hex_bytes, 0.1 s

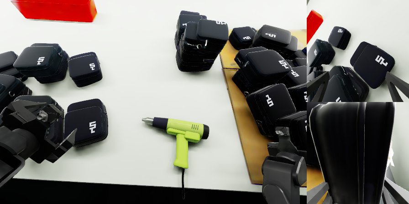R 491 473 94, 83 31 47, 49 -81 -32, 70. L -246 329 135, 4 64 77, 67 55 -50, 95. Base. Camera 547, 0 87 50, 100 0 0

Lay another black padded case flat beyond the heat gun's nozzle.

8048237CB81E7E17EE94F80080080080080080009D800800800
